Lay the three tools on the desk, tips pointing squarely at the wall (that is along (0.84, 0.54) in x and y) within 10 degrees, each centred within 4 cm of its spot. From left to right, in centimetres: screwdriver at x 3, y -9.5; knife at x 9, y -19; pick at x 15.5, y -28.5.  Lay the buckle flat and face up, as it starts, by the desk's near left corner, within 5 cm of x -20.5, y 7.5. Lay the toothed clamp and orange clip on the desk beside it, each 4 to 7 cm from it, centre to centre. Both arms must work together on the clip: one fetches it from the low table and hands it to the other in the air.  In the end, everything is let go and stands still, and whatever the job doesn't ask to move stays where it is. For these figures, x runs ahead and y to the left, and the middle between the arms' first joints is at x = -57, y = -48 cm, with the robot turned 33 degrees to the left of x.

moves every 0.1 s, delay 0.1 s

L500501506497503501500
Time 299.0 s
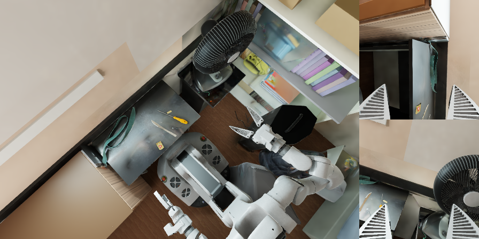C578 R569736306434533568560470574119e681757236 L464796201435539565473408529118e588758095

L500502512494507502500
L500501516493509504500e463517476
L501499518494509504492e458516474
L501501517493509503492
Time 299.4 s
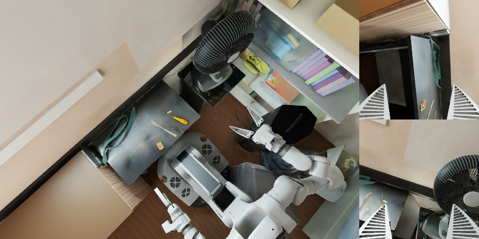C578 R569736306434533568560470574119e681757236 L464798206440543567480410540115e579763091

L500501516493509503500
L500500514495507503500
L500500514495507503495
L501502515493508503495
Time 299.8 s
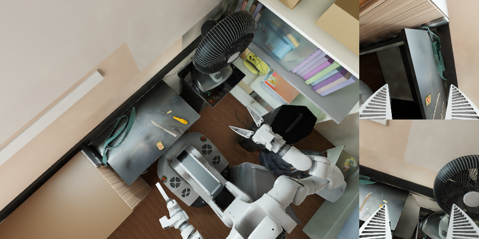C578 R569736306434533568560470574119e681757236 L464799211445548569487414549108e566770088

L500501517493509503500
L500500514495507503500
L499500513495507503494
L500502514493508503494e457508497
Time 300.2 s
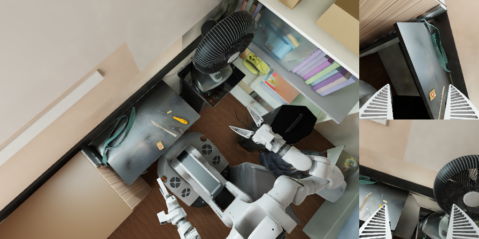C578 R569736306434533568560470574119e681757236 L464800216451552570495418558103e553775088

L499501516493509504500e449507496
L500500514495507503500
L499501513494506503495
L500502514493508503495e451498500
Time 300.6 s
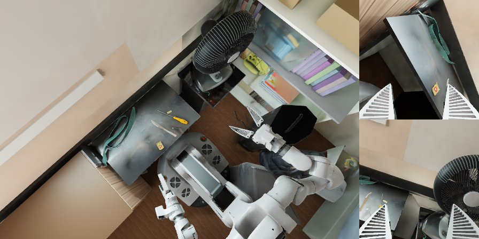C578 R569736306434533568560470574119e681757236 L464801221456557569505424565097e536776087

L500501516493509503500e430478489
L498501512494507503500
L498502511494507504495
L500503513493508503495
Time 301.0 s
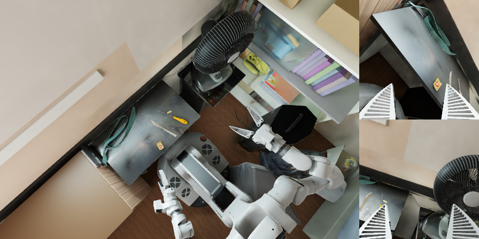C578 R569736306434533568560470574119e681757236 L465801227461561569515430570093e514769086

L499503514492508503500e430449504
L497502510493506504500e447458508
L497501511494507504494
L499501514493508503494
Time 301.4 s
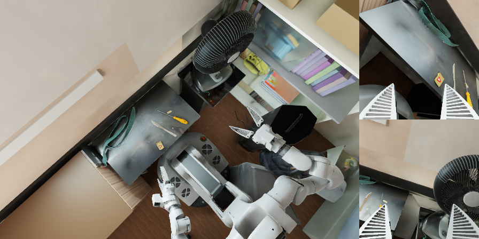C578 R569736306434533568560470574119e681757236 L465803232466566567524437574087e493754089

L497501515493508504500e458459521
L494498511494506505500
L495497512495507504495
L496498514494507504495e473468523
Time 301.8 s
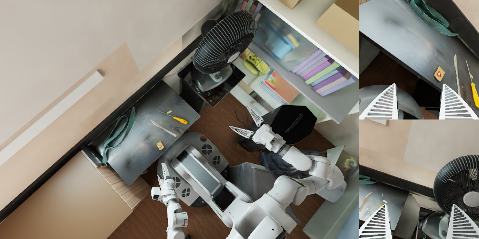C578 R569736306434533568560470574119e681757236 L466805236471571564534445577082e480743097

L495498516493508504500e472471527
L489490515496506505500
L489489516496506505494
L494495515494507504494
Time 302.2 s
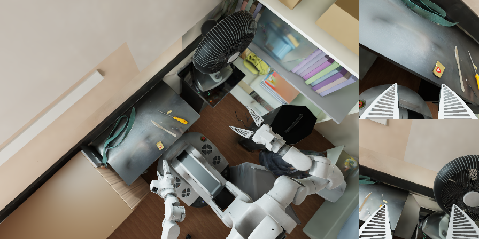C578 R569736306434533568560470574119e681757236 L468809241477577559543454578076e471734106

L486485519495508507500
L484481519498506507500
L485481521498506506495
L490488520495507505495
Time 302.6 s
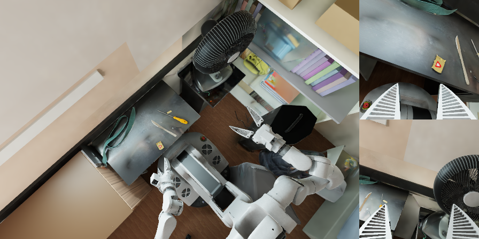C578 R569736306434533568560470574119e681757236 L468811244479582554552463577071e463725117

L489483524496508506500
L488479523497507506500e487473528
L490481523497507506495
L493488521496508505495
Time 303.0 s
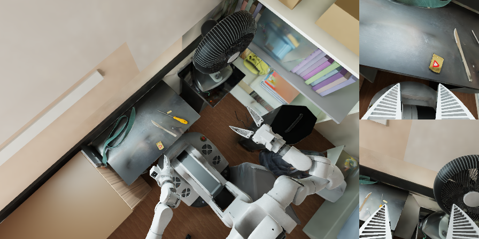C578 R569736306434533568560470574119e681757236 L466810250480585549562472574066e458717129

L495490522495509504500
L499496515495507503500
L499495515496507503494
L499498514495507503494
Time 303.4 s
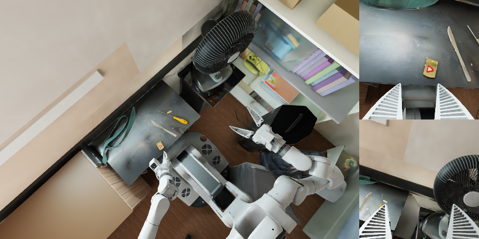C578 R569736306434533568560470574119e681757236 L465808257481587545570480568061e456710140

L500501512494506503500e500482528
L500498512495506503500
L499494513497505502500
L501499510497505501495
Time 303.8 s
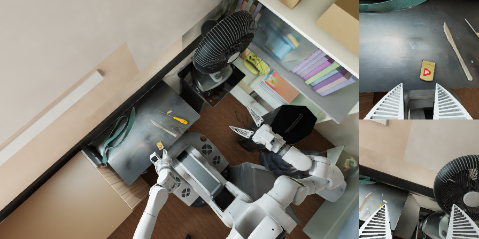C578 R569736306434533568560470574119e681757236 L464809260481590540576488564058e456705149

L502501508497505501495e504480520
L503501507497504501500e506476521
L498491513499504502500
L499495511498503501500
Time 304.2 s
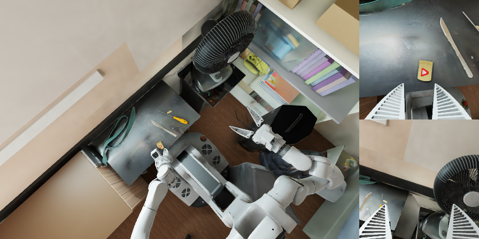C578 R569736306434533568560470574119e681757236 L465809263482591537580492560053e457700156

L501500506497503501500
L501501505497503501500e508481517
L501501504497503501500e509477517
L499492511500503502500
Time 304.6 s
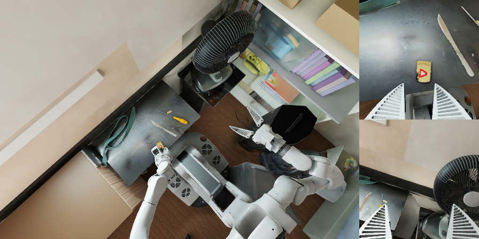C578 R569736306434533568560470574119e681757236 L465811264482593533582495557053e459695162

L500496508499503501500
L501500504498503501500e509484515
L501500505498503501500e512481517
L499494511499503501500
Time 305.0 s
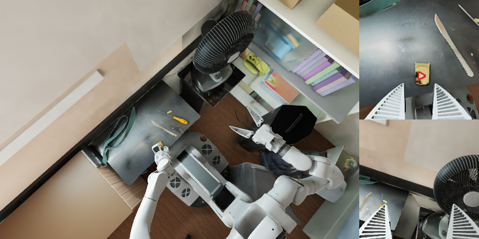C578 R569736306434533568560470574119e681757236 L465811266482593532584498554053e462690168

L500497508498503501500
L502500505497503501500
L502500503e508490511
L502500502e506491506
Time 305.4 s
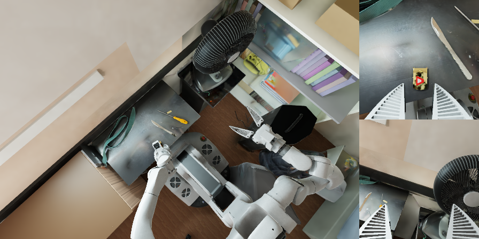C578 R569736306434533568560470574119e681757236 L465811268482594529586501551053e465687172

L501496503
L501498502
hold
hold
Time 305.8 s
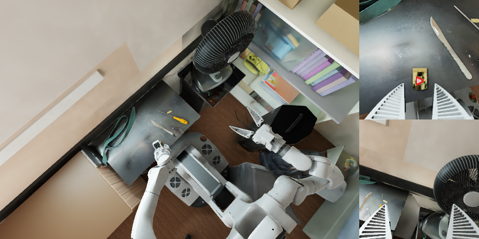C578 R569736306434533568560470574119e681757236 L465810269482594529586501551053e466686174

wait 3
L499503503
L497507505
L496510504
L496510503
L497506501e506495507
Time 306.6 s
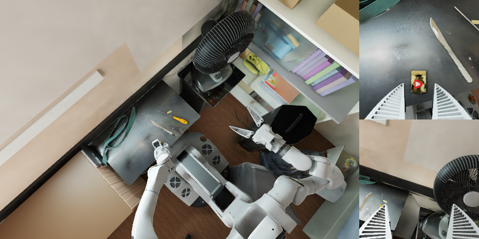C578 R569736306434533568560470574119e681757236 L464813271482594530586500551053e467687175

L498506501e506494508
L497501506
L497505504
L497507502
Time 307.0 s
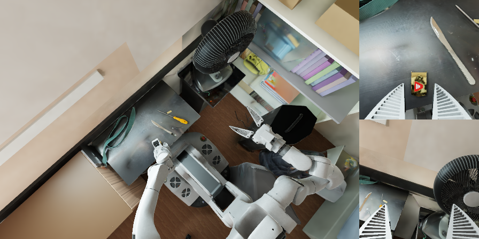C578 R569736306434533568560470574119e681757236 L463815272482594530586500551053e468686178

L497507501
L497506501
L497506501
L497506502e504499506
